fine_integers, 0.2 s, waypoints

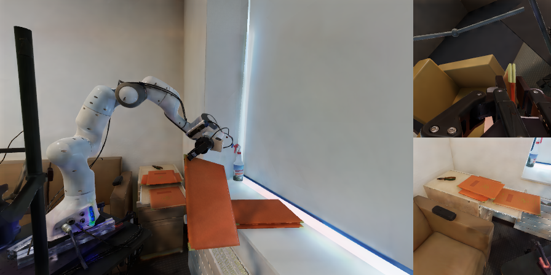R 226 -434 374, -95 -5 -30, 12 83 -55, 16. Camera -348 -858 546, 86 50 -11, 51 -86 3
22588,-43374,37412,-5180,-18254,4553,1560

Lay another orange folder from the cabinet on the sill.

20325,-49364,34412,-5150,-18243,7675,4
